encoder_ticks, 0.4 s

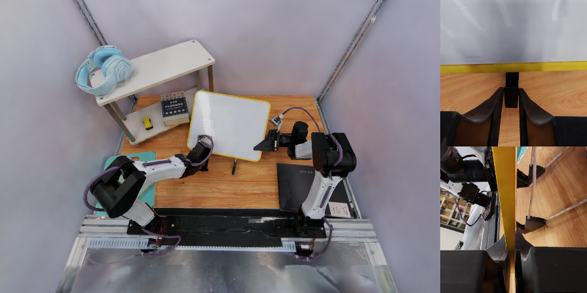R joints -1 116 47 54 -87 40, 331 -142 115, 6 100 -2, 56 -5 -83, 4. L joints -41 90 42 -5 -18 -22, 285 109 36, 62 -14 -77, -23 -97 -1, 13. Camera -113 11 861, 51 2 -86, 2 -100 -1
2037,3370,2579,2665,1056,2508,4,1581,3077,2522,1991,1843,1802,13

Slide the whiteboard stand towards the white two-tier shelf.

2038,3348,2562,2686,1039,2520,0,1572,3063,2492,1995,1829,1775,0
